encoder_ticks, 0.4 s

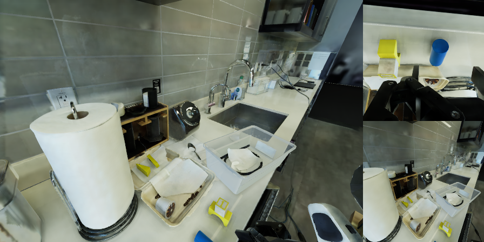R joints 16 -17 39 -161 -97 162 132, 286 335 74, 68 19 -71, -27 96 -1, 75. Camera 235 512 453, 72 -52 -46, -58 -82 3
2227,1853,2494,221,944,3891,3553,75

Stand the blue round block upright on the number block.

2216,1859,2505,223,935,3890,3565,76
